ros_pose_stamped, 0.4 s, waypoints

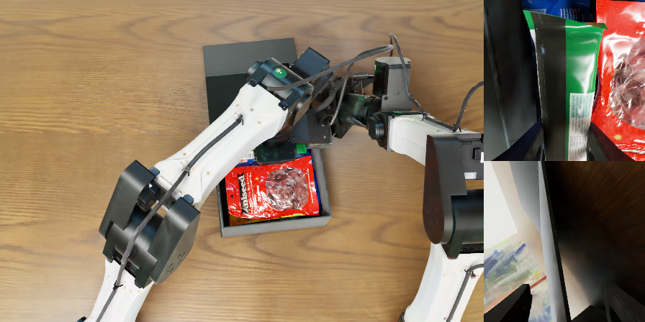R 465 -102 47, 41 78 -48, -54 -22 -81, 49. L 347 -26 99, 7 0 -100, -99 -13 -7, 28. Camera 32 27 901, 34 0 -94, 0 -100 0
right_pose: {position: {x: 0.4653, y: -0.1020, z: 0.0474}, orientation: {x: -0.779, y: 0.364, z: -0.022, w: 0.510}}
right_gripper: {position: 0.0486}
left_pose: {position: {x: 0.3472, y: -0.0259, z: 0.0986}, orientation: {x: -0.750, y: 0.661, z: -0.026, w: 0.025}}
left_gripper: {position: 0.0282}

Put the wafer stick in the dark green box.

right_gripper: {position: 0.0480}
left_pose: {position: {x: 0.3458, y: -0.0238, z: 0.0598}, orientation: {x: -0.751, y: 0.660, z: -0.016, w: 0.024}}
left_gripper: {position: 0.0268}
